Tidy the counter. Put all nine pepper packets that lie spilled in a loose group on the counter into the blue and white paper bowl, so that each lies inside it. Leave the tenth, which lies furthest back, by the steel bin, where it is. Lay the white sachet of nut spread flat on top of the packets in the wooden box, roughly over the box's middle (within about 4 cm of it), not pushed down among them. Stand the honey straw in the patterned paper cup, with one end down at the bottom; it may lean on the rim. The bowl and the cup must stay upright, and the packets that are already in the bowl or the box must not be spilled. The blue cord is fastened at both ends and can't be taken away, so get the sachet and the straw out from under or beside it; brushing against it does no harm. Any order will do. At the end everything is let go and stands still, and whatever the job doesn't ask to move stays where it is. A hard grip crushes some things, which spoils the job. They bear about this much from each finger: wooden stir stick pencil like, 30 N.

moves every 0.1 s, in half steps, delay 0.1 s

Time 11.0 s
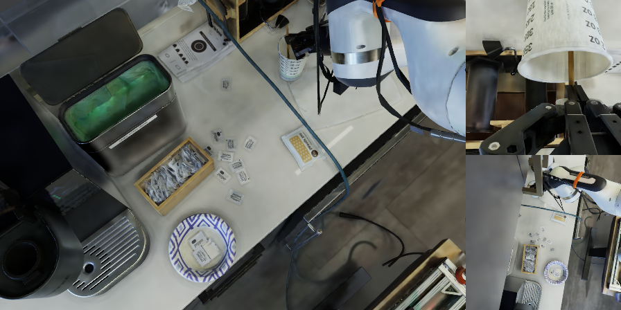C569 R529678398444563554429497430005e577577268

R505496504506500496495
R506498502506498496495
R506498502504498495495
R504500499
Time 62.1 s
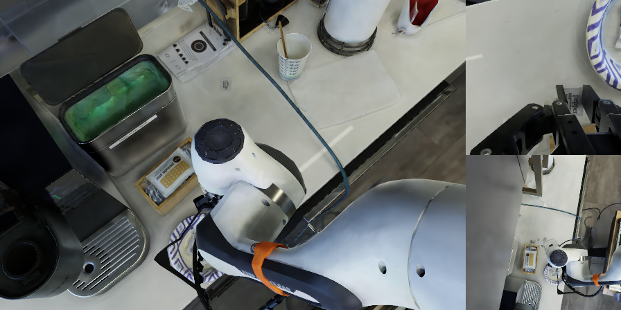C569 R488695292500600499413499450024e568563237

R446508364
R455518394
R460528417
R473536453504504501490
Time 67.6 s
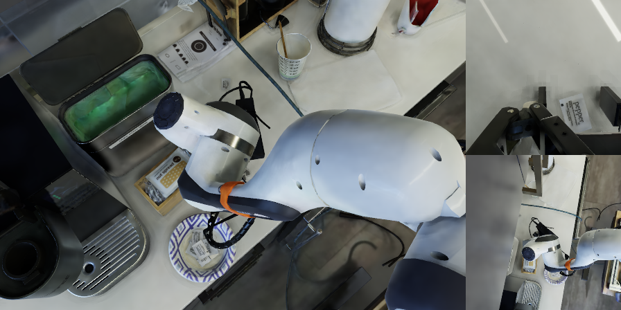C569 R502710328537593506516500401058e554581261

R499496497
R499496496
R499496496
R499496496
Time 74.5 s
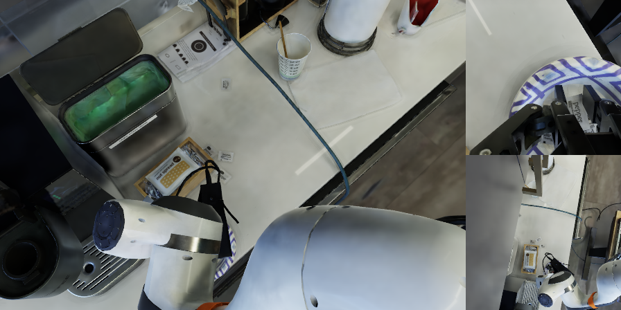C569 R486702279537593506516500401026e554571243

R502452520500506506514
R503448562504532525514
R504450594509556543507
R508468616513576557512
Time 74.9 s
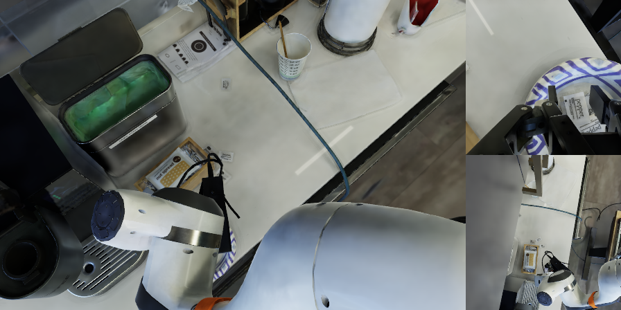C569 R484696285532595505505503400040e557569242

R512488622516586566512
R514502616517592569509
R513508612517592569500
R511522605515578558500
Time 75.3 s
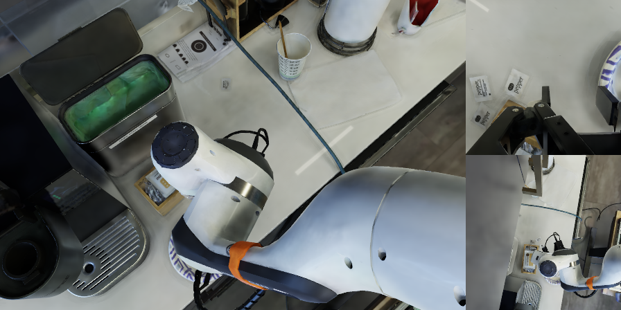C569 R485696306501600506460506409052e564567243

R513534601513562544500
R510552573508538528500
R500568551504522518500
R493568527502512513500
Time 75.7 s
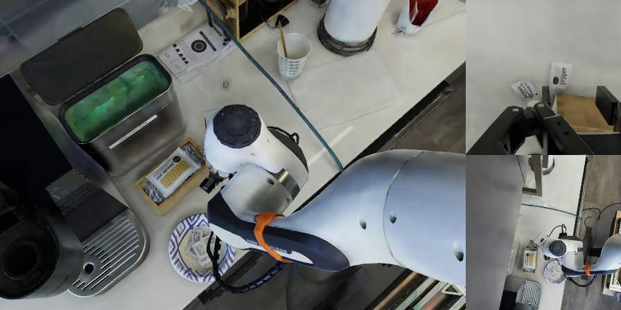C569 R487701318488598512439502421052e565568247

R491560516501506509500
R492542512502504507500
R494526513502504507500
R493516515503504505500
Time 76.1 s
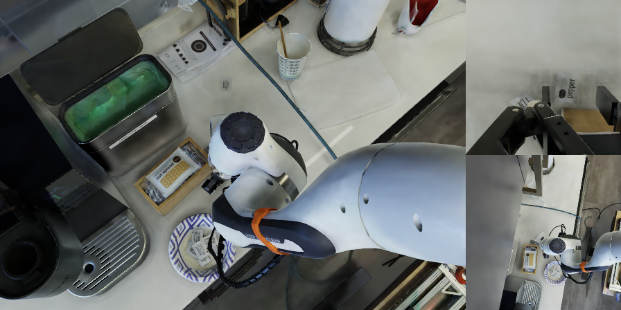C569 R487708318486598511438500422052e563571251

R493512515504504506500
R493510515504502506500
R493510515504502506500
R498510512503502505500
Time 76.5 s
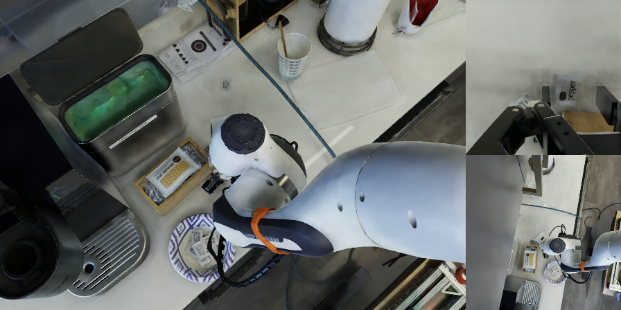C569 R487709319486598512437500422052e562571252

R501508509
R501508509503502505500
R501506509503502505500
R501506509503502505500
R501506509503502505500
R501506509503502505500
R501506509503502505500
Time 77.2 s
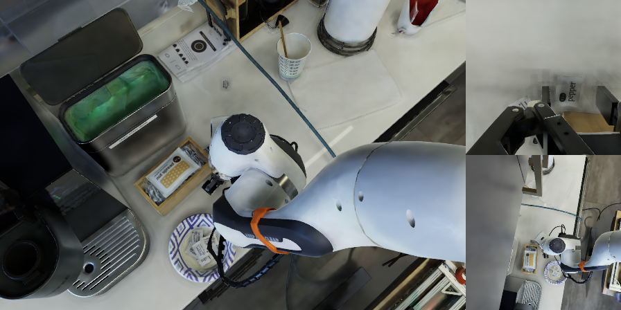C569 R487709319486598512437500422052e562571252

R502506507
R503506505
hold
hold
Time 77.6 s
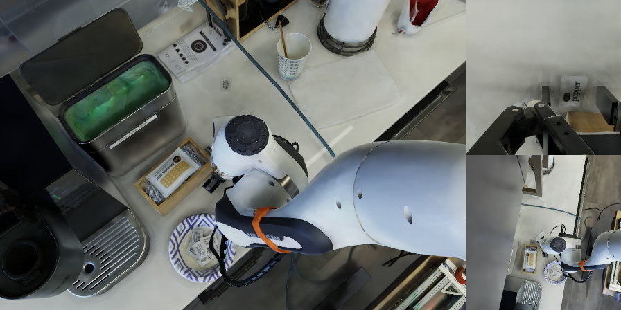C569 R487710320484598513436500423052e562572253

hold
R497498497
hold
hold
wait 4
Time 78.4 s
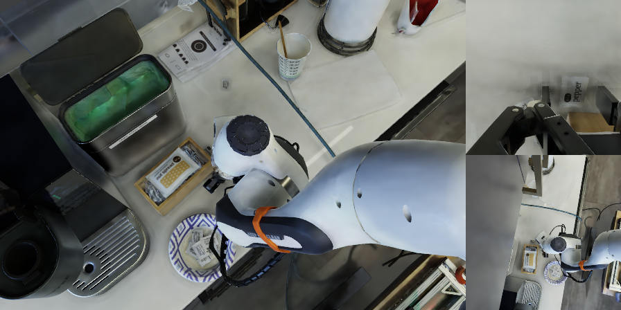C569 R487710320484598513436500423052e562572253

hold
hold
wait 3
R502498501501500498460
R502500501501500498460
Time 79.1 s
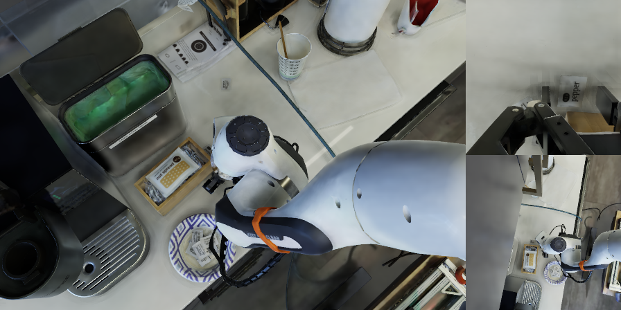C569 R487710320484598513437500423048e562572253

R502500501501500498460
R502500501501500498462
R502502501501500498472
R502502501501500498476
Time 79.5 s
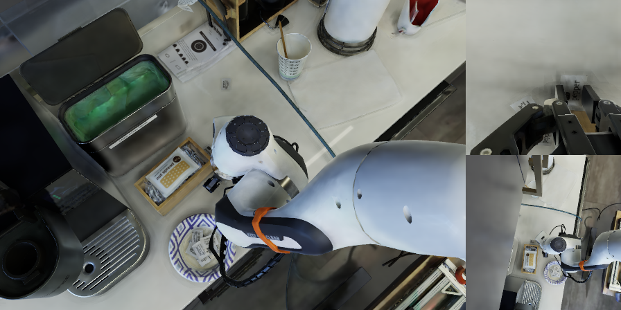C569 R487710320484598513437500423024e562572253

R503470499501500498476
R503438499501500498476
R490408459
R477388417
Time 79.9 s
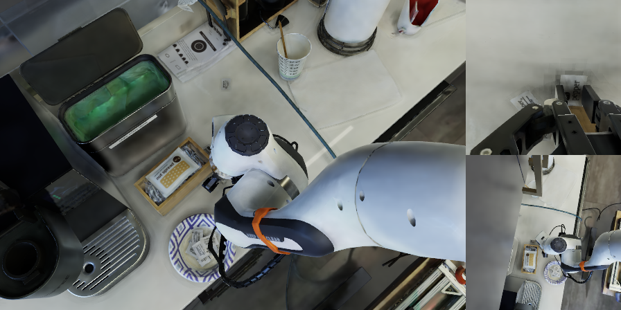C569 R486706320484598514437500422024e563570249

R462412361
R456446323
R461480314
R468500323499506497490
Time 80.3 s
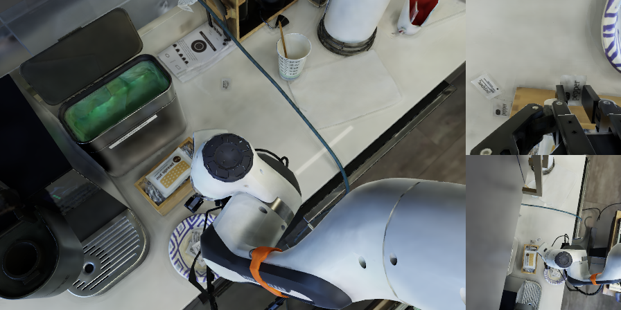C569 R476695298483598513438499421024e566565239

R477512360501506498490
R482520391
R489528433
R493534464
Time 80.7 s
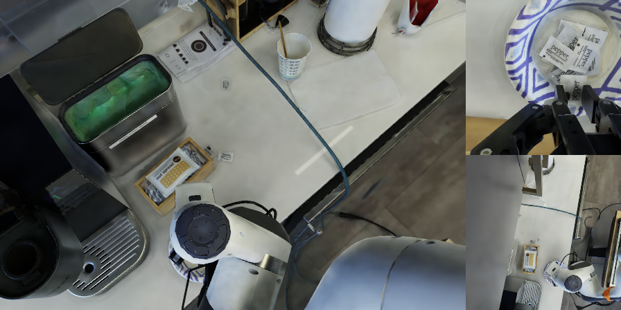C569 R472698277485598512438500422024e566563233

R496528486
R496520499
R495512503
R494508504
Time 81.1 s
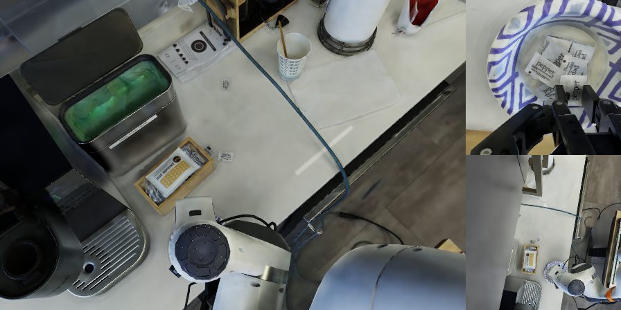C569 R472701275485598513437500422024e565564233

R494504506
R494504506
R496506505
R496504505
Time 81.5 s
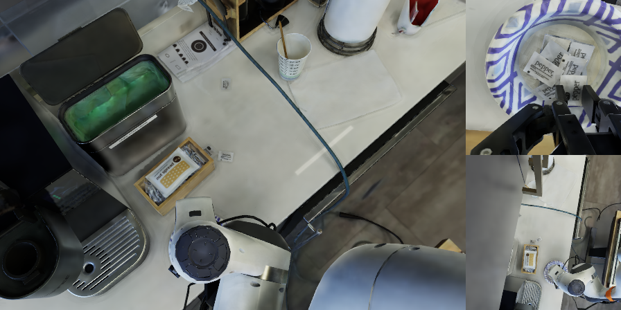C569 R472701275484598513437500423024e564564234

R499504504
R499500504
hold
hold
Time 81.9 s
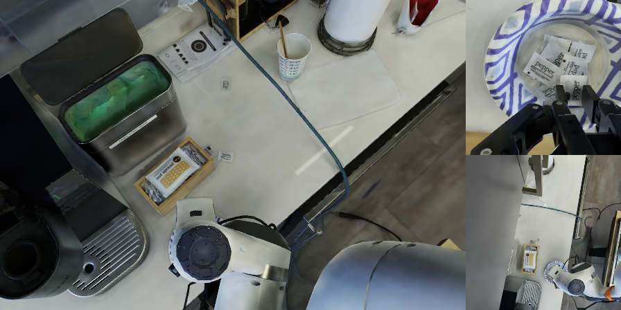C569 R472702276484598513436500423024e564564234

hold
hold
R501476509501498498514
R506452519501498498514
R528446562498486493514
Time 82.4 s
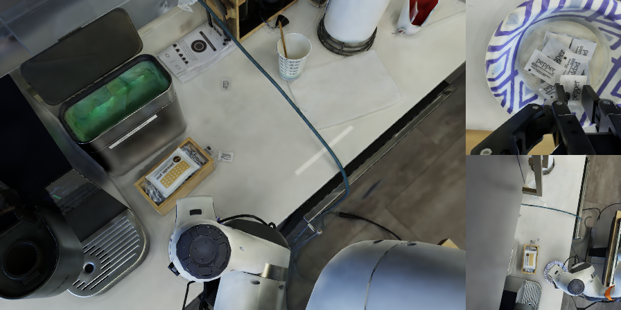C569 R471701277483598514436500423031e565564234

R552446597494474487507
R569460628491460482514
R575474641491448478514
R573486642487442477511
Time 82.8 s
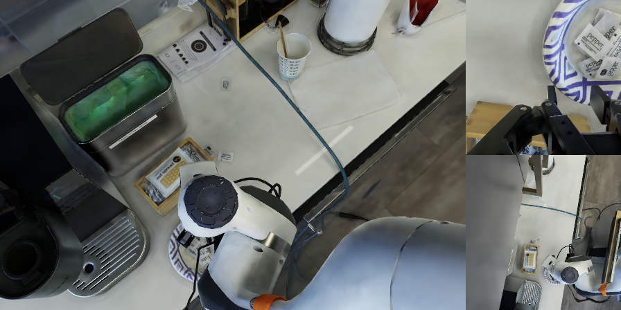C569 R479694296487599511448503414050e567564237

R563496639485438476500
R549506638482442477500
R538512639483448482500
R513536620485462487500
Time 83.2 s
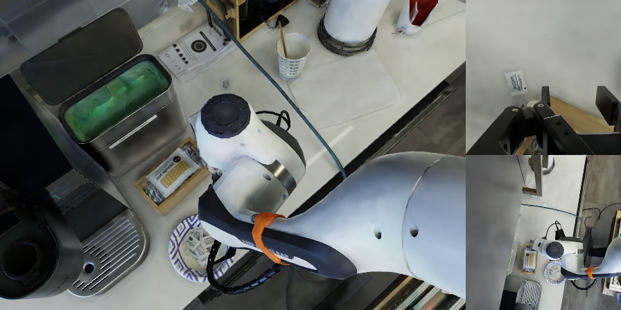C569 R491693319497600505473504404052e567567246

R496556602488474492500
R484574562491484495500
R481582532491490495500
R484570509493492496500
